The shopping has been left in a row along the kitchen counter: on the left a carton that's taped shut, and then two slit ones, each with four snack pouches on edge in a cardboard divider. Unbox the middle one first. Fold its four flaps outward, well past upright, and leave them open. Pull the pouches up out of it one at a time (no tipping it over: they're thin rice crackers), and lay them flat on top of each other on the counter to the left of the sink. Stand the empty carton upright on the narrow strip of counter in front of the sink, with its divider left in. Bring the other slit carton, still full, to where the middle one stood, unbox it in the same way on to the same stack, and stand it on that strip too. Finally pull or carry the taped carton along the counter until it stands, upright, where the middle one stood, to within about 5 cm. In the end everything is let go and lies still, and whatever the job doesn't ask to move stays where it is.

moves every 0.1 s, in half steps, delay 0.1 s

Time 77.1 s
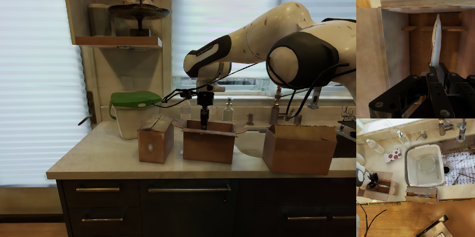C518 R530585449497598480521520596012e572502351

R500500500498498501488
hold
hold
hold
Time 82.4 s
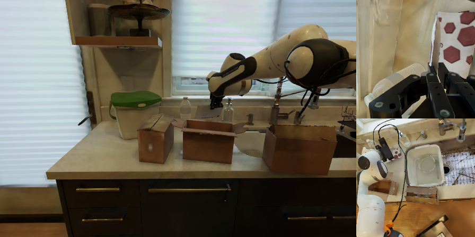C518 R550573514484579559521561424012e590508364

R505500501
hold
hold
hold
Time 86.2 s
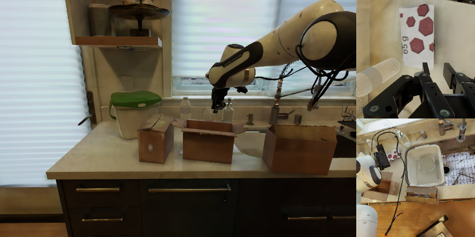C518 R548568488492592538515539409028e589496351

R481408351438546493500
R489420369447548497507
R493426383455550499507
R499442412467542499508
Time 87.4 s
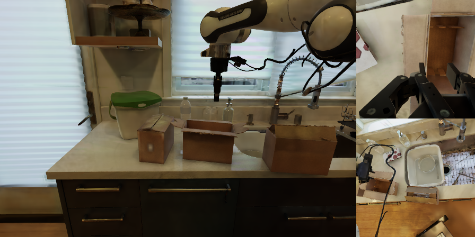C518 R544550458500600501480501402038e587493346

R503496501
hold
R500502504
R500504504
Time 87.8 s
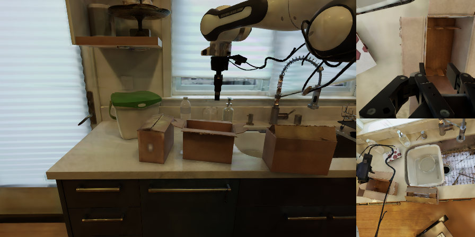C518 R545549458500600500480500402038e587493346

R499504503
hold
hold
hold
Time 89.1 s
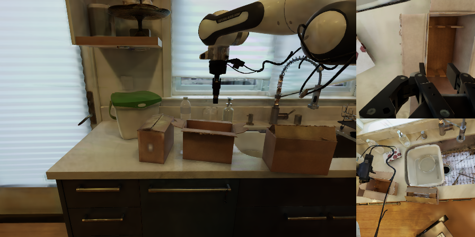C518 R542556459501600499480499402038e586495349

R477610523
R488592514
R496576509
R502568503
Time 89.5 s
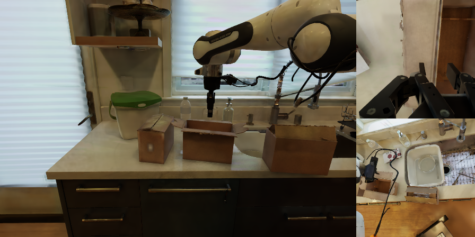C518 R538572462501600498480498402038e584498352

R504568500
R505564497
R505562497
R504542495504498500488
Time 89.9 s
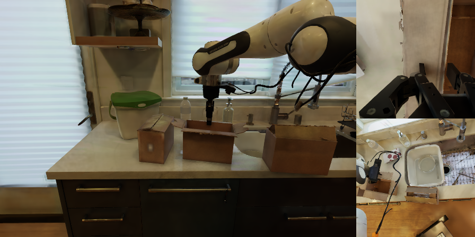C518 R538581463500600498480498402038e583499353

R504524495504498500488
R505510492504498500477
R504504491504498500486
R503502489504498500475
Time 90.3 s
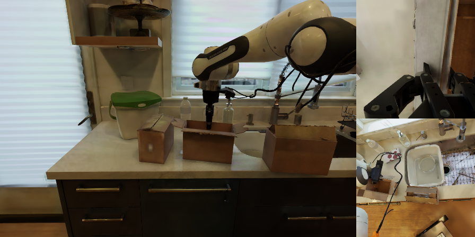C518 R538584462500600498480498402016e583499353

R503502486504500500484
R504500488504500500488
R506498487504500500494
R507498489504500500495
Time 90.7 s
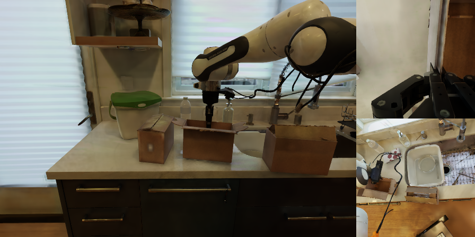C518 R538585462500600498480498402005e583499353

R507498489504500500495
R506498490504500500495
R506498490
R507500489
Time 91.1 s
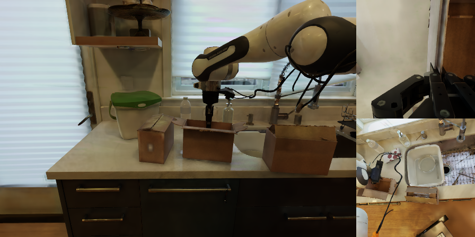C518 R538584462500600500480500402005e583499353

R508500486
R506502490
R503502493
hold
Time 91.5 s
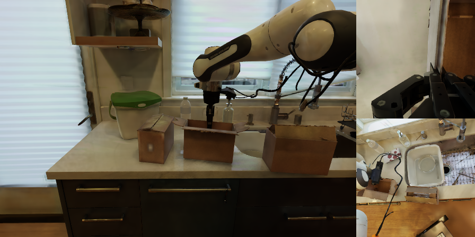C518 R539584460501600500480500402005e584497351

hold
R498502504
R498500504
R498500504
R498500504
R498500504
R498500504
R498500504
R498500504
R498480504
R498460504
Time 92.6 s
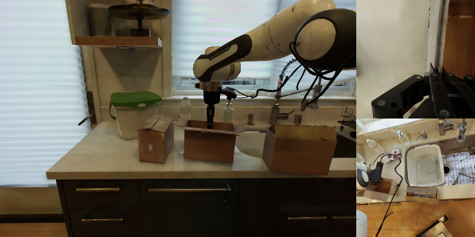C518 R539584460501600500480501402005e584497350

R499440503
R501426497
R505398492
R507374491
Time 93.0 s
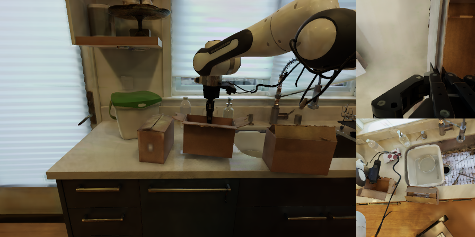C518 R538575462500600502480502402005e584496350

R508352493
R509340495
R517336497
R524340502
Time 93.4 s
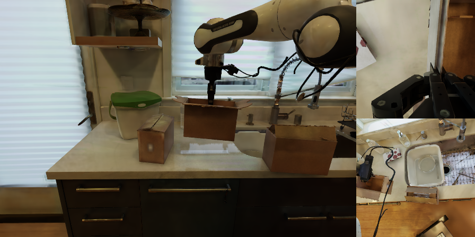C518 R539552461500600502480502402005e585496350

R554366505496496500495
R581394510496494500495
R617440512497492499495
R641470509497490499495
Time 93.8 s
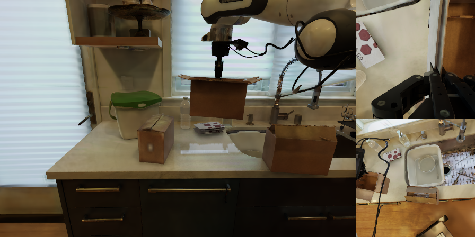C518 R549532460501600502479503402005e587496351

R653492499496488500495
R661500485496486500495
R661502474497486502495
R656502469498486504495
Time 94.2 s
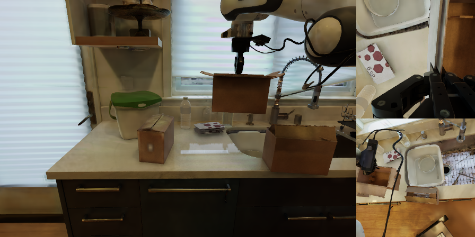C518 R574530463503600502481503402005e593494349

R653504467499486505495
R650506466500486507495
R648506470498486508495
R646506471499486510495
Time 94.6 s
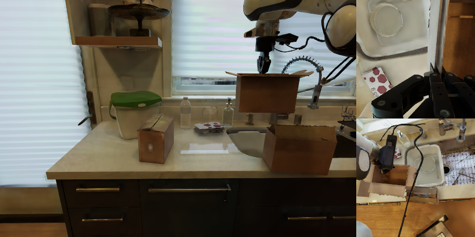C518 R599530461505600502485503401005e600490344

R644506477501486509495
R644506479502486511495
R642506480502486511495
R641504483503486510495
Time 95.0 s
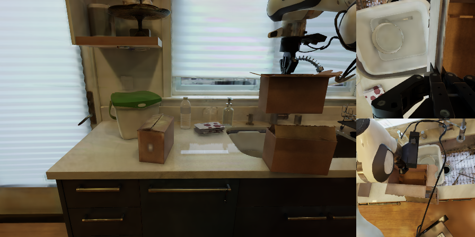C518 R624530458504600501488502401005e606488342

R642504485503486510495
R641504490503486510495
R641504495503486510495
R644504503502486508495
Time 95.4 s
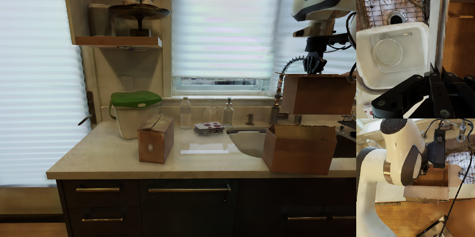C518 R648530454504600502491502400005e612489343

R647504508504486507495
R648504510502486508495
R648508510502486508495
R648510510502484508495
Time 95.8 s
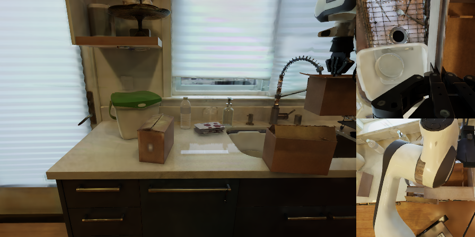C518 R672530453503600504494504400005e620493347

R636538510501484506495
R623564511501486506495
R589604512501486506495
R559630514501488506495
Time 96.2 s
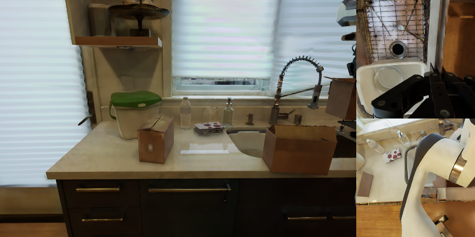C518 R693537451503600503496503400005e629500352

R530650512503490505495
R509660504503492505495
R499658487502492508495
R492652467502492508495
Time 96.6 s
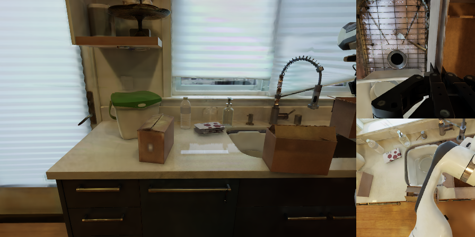C518 R700561454503600503498503400005e631502353

R487624440502494508495
R481596418504494507495
R478564420504496507495
R474542429506496506495
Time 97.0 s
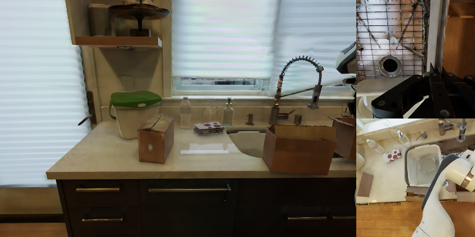C518 R702580448502600502499502400005e629499351

R472528449506496506495
R473526467505494504495
R478518478505494504495
R482512485505494504495
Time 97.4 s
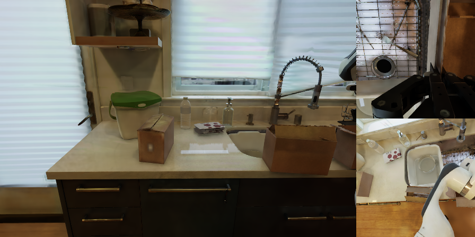C518 R700584443502600503499503400005e628496347

R487504489503496505514
R487502489503496505509
R487500494503496505521
R488500496503496505512
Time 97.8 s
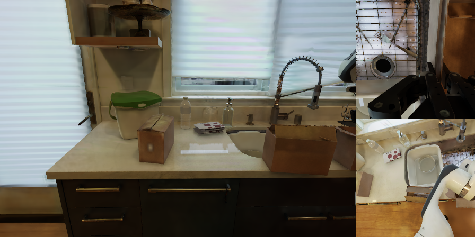C518 R700585443502600503499503400016e627495347

R489498497503496505510
R489498497503496505500
R489498497503498505500
R489498497
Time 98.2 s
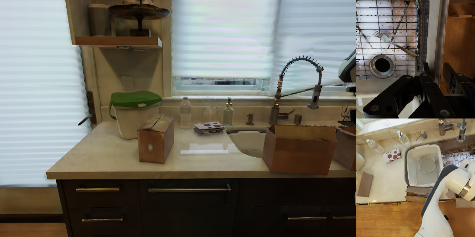C518 R700585442502600503500503400027e627495346

R489498497
R492498498
R493498497
R496498498
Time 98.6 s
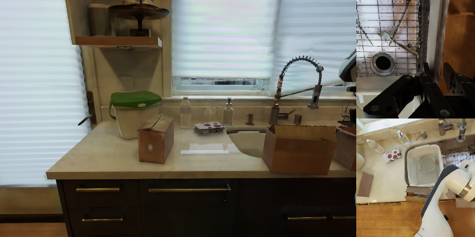C518 R699584442500600504500504400027e627495346

hold
hold
hold
hold
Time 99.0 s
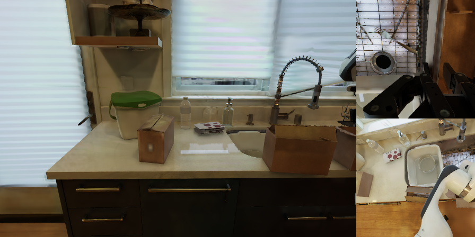C518 R698584442500600504501504400027e626494345

R501474502
R501446502
R498408501
R497378499
R473372481
R449376465
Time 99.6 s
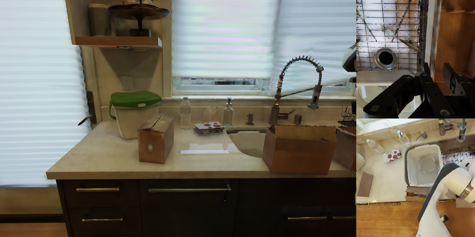C518 R697570442499600506501506400027e624491342

R413384440
R389388419495504496500
R371390400494504494500
R362388389494504494500
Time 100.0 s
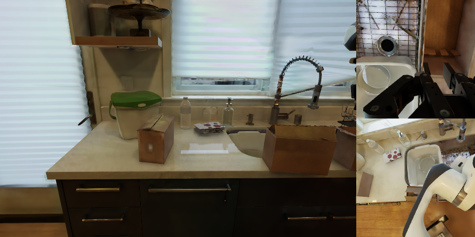C518 R683552435498600506503507400027e618484330

R352394393494506494512
R347400400494510494512
R338422424493514492530
R334440448491518493521
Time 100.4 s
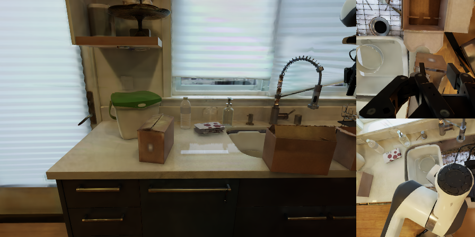C518 R659536423496600506502506400039e610478313

R345462471490520492540
R359474486489522490531
R396484494491520489532
R425488498492518491523
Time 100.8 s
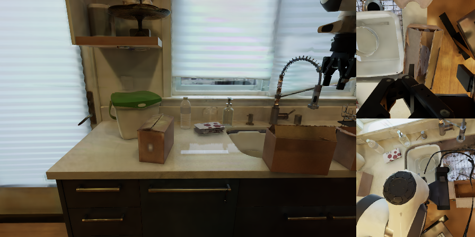C518 R633531420496600503496503400074e605477304

R467490499494514490514
R496492498495512491505
R512492497497510490500
R518492499497510490500
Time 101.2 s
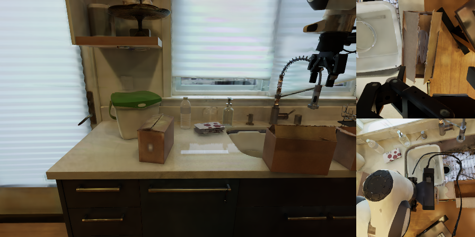C518 R626530420496600501493501400088e604477303

R518492499497508490500
R518492499497508490500
R513492502498506492500
R508492502499504494500
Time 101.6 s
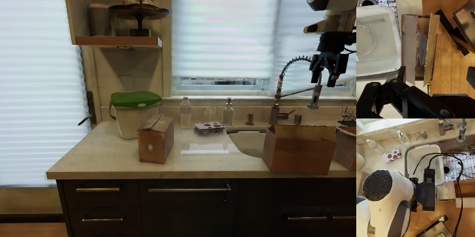C518 R628530419499600500490500400088e604477303

R505492504
R503496505
R503498505
R502502503
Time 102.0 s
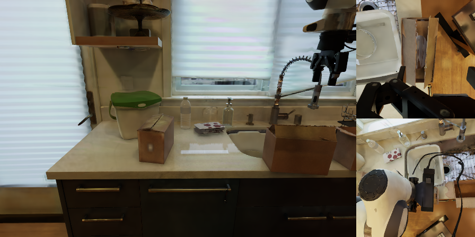C518 R628529419501600500489500401088e604477303

R502504503
R500504504
R500504504
R500502504
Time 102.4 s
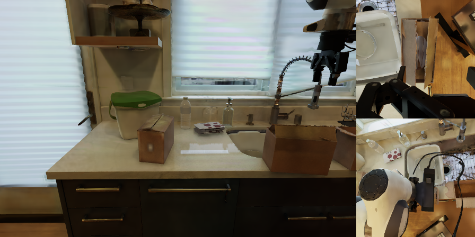C518 R629530419501600500489500401088e604477303

hold
hold
hold
hold
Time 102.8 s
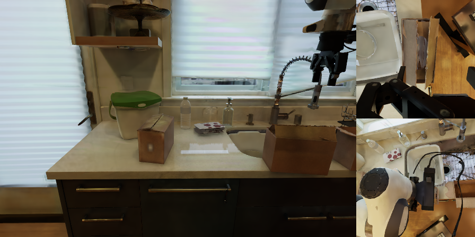C518 R629530420501600500489500401088e604477304

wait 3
R493524511505500501500
R488550523510500501500
R477590544518500499500
R469622558522502498500
R461640560525502499500
R459646560526504501500
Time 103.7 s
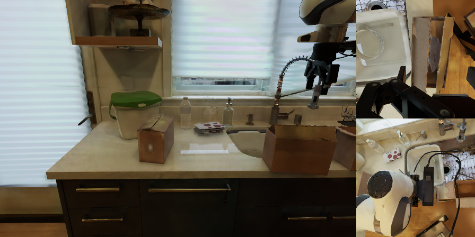C518 R627543428503600508490508401088e604477304

R462630550524504502500
R468614540523506503500
R475596529516506504500
R480584521512506504500
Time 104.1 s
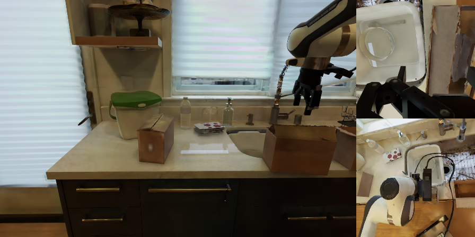C518 R624559435504599516490517402088e604477307

R483572515509504504500
R485564514508504505500
R486532520516504504500
R489502528524504502500
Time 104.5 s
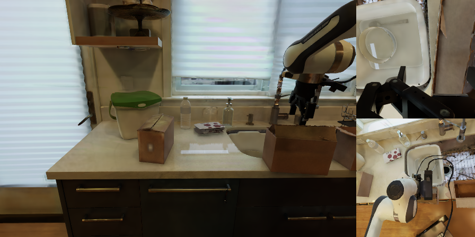C518 R624570438504598520490520402088e604477310

R489480537532504502500
R490468541534504503500
R490476546527504502500
R492486549519504505500
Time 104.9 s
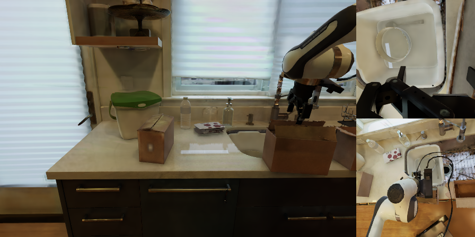C518 R624567446506594533491533406088e604478311

R492520553512504504500
R496550563508504505500
R496566563506504506500
R496572560504504507500
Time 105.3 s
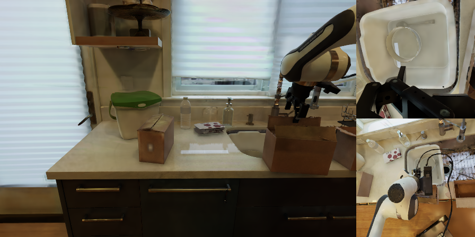C518 R624569451506593536491536407088e604478314

R495534535492504507490
R493496511481504507490
R489462474467504508472
R484444446457504510480
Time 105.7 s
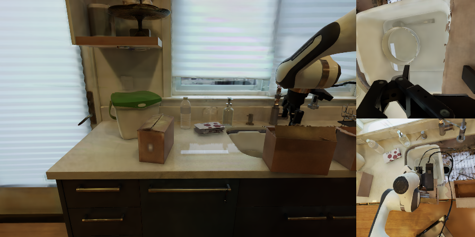C518 R625575454505596528490528405075e605480323

R483454429454504509466
R481472418456504508475
R484508435467504508481
R488536453477504504490
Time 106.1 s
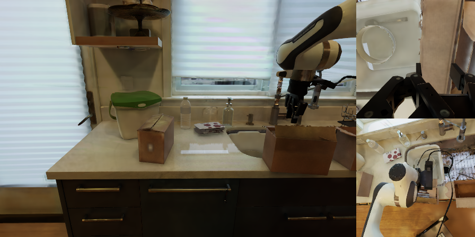C518 R623570443501600505490505401040e605480323

R492560475488504503500
R492574486494504501500
R492576491
R493572497
